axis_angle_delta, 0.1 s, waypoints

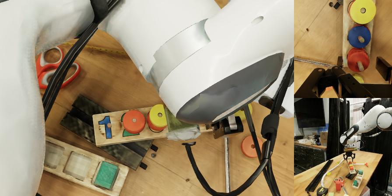R 643 -110 54, -13 -1 -99, 65 75 -9, 54. Camera 461 -134 677, 20 17 -96, 64 -76 0

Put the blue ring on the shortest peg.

position: -0.1 0.1 0.8; rotation: 0.05 -0.10 0.99 0.2; gripper: 5.3
